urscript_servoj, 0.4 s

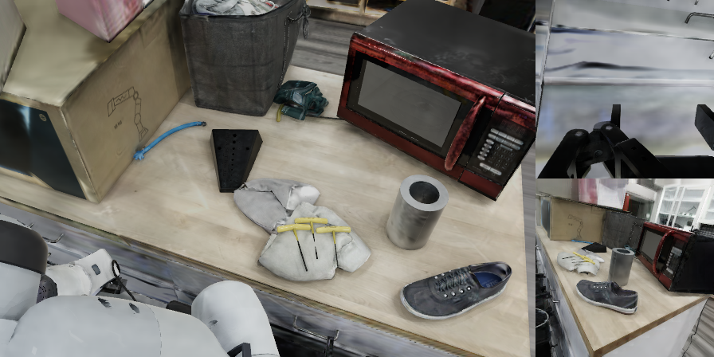R joints 126 36 -31 -147 60 196 32, 175 443 -69, 47 23 -85, -19 97 16, 70. Camera -151 -93 854, 62 22 -76, 33 -94 -1
servoj([2.1922, 0.6294, -0.5395, -2.5692, 1.0530, 3.4137, 0.5521])
rq_move(52)

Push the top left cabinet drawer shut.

halt
